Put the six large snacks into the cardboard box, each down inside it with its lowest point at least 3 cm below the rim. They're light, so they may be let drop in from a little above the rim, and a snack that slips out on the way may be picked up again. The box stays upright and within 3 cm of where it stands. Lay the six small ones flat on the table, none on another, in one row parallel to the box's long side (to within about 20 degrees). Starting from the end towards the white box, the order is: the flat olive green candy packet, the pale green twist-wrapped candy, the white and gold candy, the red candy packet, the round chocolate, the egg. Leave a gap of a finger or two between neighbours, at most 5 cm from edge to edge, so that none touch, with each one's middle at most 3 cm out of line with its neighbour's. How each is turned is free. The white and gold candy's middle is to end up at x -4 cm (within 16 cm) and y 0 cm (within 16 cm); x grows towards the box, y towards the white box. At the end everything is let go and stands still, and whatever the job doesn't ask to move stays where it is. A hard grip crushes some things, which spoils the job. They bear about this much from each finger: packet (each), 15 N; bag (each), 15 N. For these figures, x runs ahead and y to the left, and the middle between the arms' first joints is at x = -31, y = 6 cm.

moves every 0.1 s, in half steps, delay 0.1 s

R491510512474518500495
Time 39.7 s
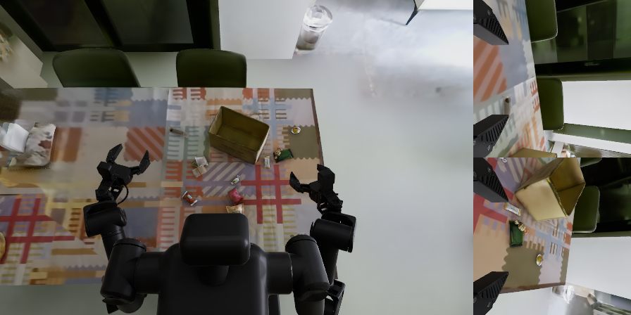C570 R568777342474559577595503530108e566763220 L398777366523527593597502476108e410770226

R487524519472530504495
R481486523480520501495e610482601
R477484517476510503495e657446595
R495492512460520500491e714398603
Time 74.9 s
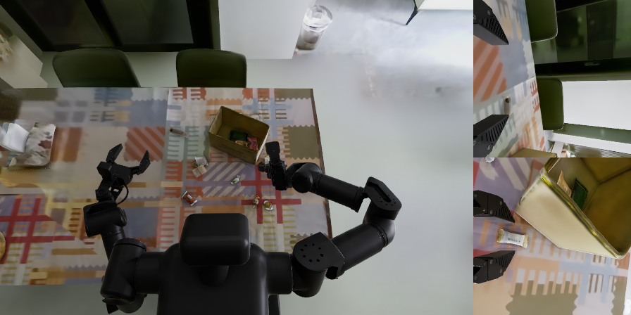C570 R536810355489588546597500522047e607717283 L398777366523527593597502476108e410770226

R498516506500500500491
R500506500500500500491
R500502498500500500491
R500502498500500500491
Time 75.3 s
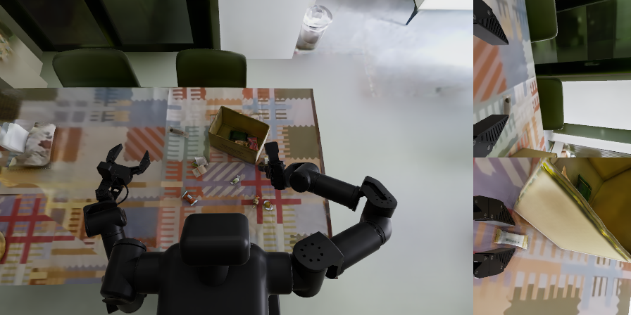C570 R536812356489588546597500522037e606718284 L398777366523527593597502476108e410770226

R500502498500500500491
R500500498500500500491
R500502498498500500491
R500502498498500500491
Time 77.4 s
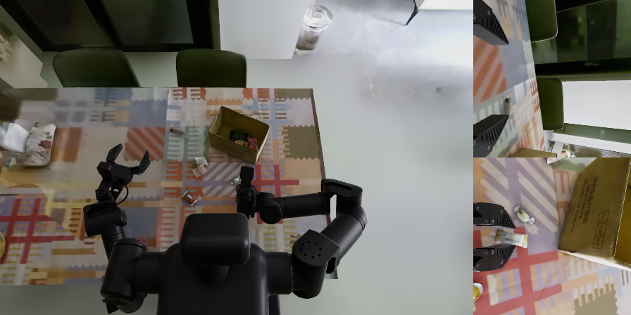C570 R508803324503589545599503487027e582728298 L398777366523527593597502476108e410770226

R402492462506528492500e164346665
R415516477509524490500e206406597
R442540495513518489500e278466535
R469538508512506493500e388504502
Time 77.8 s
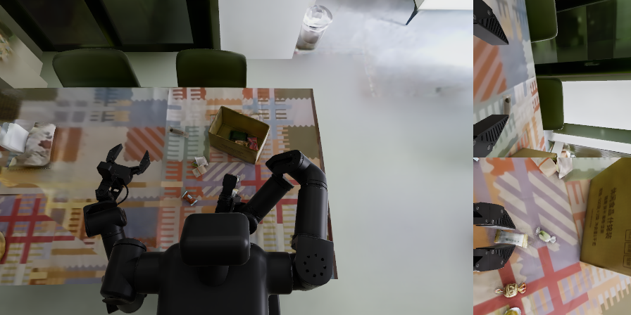C570 R494808317512589544596500474027e550716318 L398777366523527593597502476108e410770226

R490530505
R498514504
R496502504
R496498504
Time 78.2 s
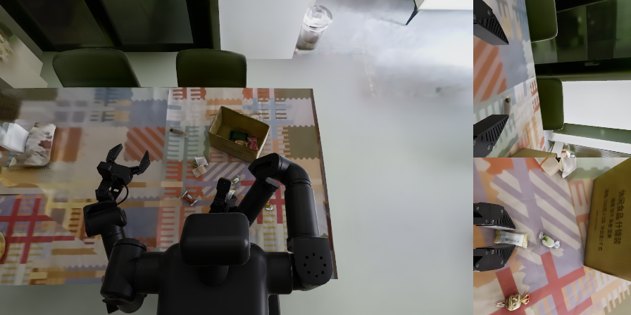C570 R493812318513588545596499473027e539717318 L398777366523527593597502476108e410770226

R496498504
R496498504
R496498504
R496498504
R496498504
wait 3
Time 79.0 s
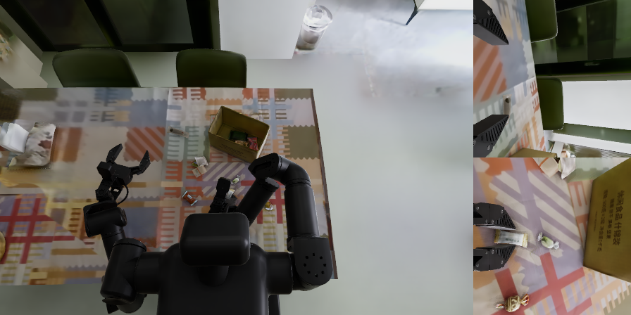C570 R493812318513588545596500473026e539717318 L398777366523527593597502476108e407769227

hold
R500498500500500500514 L520506497477516519500
R500498500500500500513 L543512492456534538500
R502474500500500500510 L558496495460538540495
R504448500 L566504496464532534495
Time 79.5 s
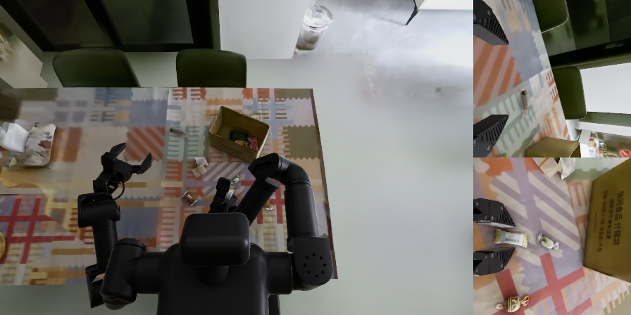C570 R493810317513588545596499473037e540714318 L404780365530553579590512458108e393764234

R526422503 L570512494466528528495
R550408505500496500500 L568506494470526526491
R590424507498490498500 L568510494470526526491
R616446509498486498500 L568510494473524524491
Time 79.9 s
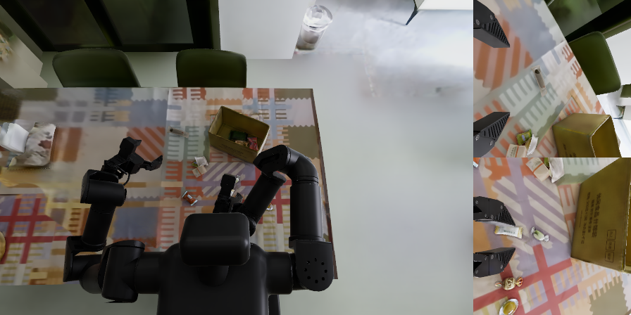C570 R501795318510589545597500477038e550701319 L417783363530576558578516439099e379754252

R636460504496486496506e640406478 L566510494475522523491
R636462502496484496506e649396453 L566510494475522523491
R640462504498486494508 L564510496475522523491
R640462506498488496505 L564510496475522523491
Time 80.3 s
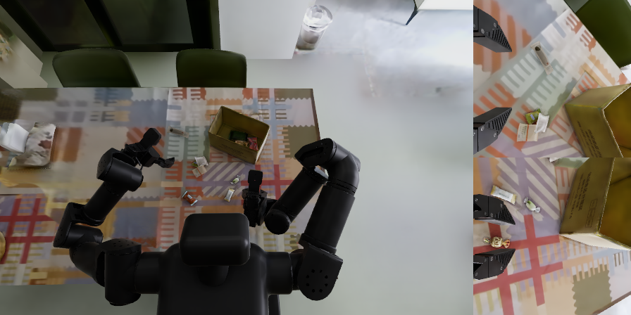C570 R526788318506590544600498491044e580684309 L431786360525589537565513425089e375741274

R632464506498488496505e680412326 L556510497477518525491
R626462509498492496500e747610186 L552506499476518527493e525356630
R590470511500496500500 L556504497474518531491e553364629
R565474516504494504500e599830181 L554502503476518531493e577384619
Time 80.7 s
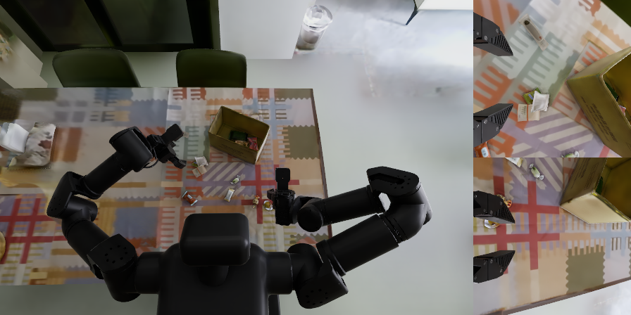C570 R549784317509591540600491498048e609683276 L445789357517597518553507415079e380723294

R537478518506492508500e540768264 L548504509480518527491
R535482518508498506500e506684334 L548512501479516521493
R535490510506504502500e492598403 L552520495483512517491
R516498503502506502500 L548526497487510515494
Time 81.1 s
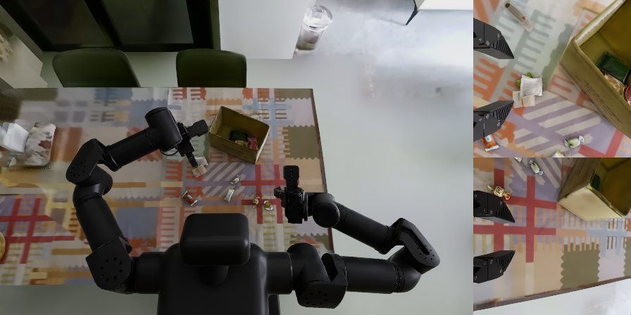C570 R553781319505590542600495501048e619711249 L456791358503600504542502409070e396710311

L536540496492506508500e557488525
L526552500e535502512
L504534502
L504512498
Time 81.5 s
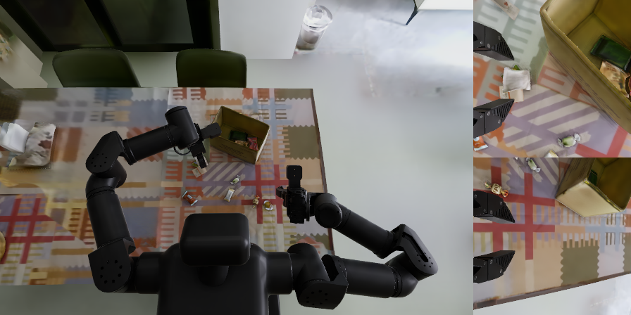C570 R553781319505590543600495501048e619714246 L462799356500600500539500408067e405708315

hold
hold
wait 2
L500516502
L500534502
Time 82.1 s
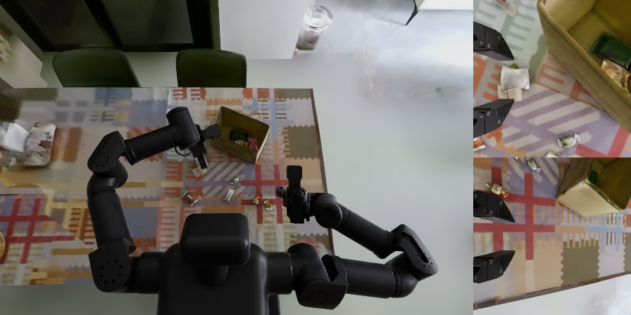C570 R553781319505590542600495500048e619714246 L463800357500600500539500408067e406710315

L498550500
L498554500
L498542498500498502495e510502503
L498530496500498502495e508492504
